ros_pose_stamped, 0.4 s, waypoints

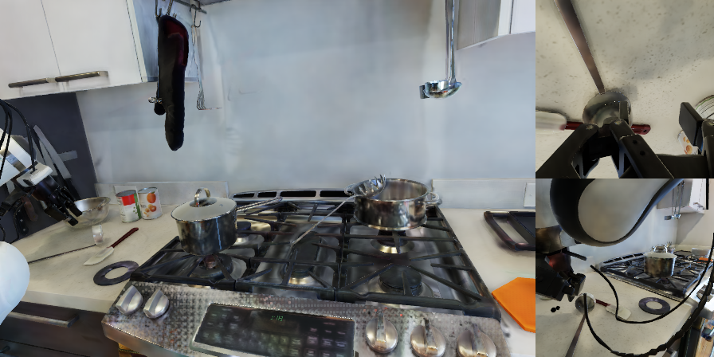R 544 -384 96, -10 -44 -89, 77 -60 22, 51. Camera -593 -25 438, 61 -74 -26, -79 -61 -10
pose: {position: {x: 0.5439, y: -0.3835, z: 0.0962}, orientation: {x: 0.884, y: 0.405, z: -0.139, w: 0.187}}
gripper: {position: 0.0512}

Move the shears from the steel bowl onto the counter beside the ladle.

pose: {position: {x: 0.6432, y: -0.4780, z: 0.1323}, orientation: {x: 0.942, y: 0.283, z: 0.122, w: 0.131}}
gripper: {position: 0.0513}
